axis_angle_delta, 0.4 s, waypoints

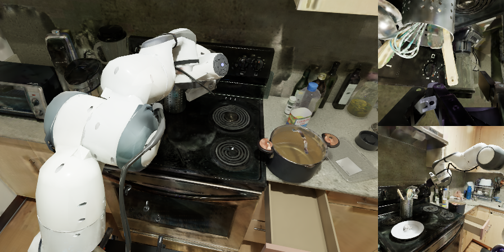R 754 -83 326, 65 55 -52, -67 74 -7, 48. Camera -139 -258 877, 72 9 -69, 13 -99 1

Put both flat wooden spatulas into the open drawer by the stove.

position: 3.8 5.9 2.6; rotation: -0.80 -0.60 0.09 10.1; gripper: 5.2
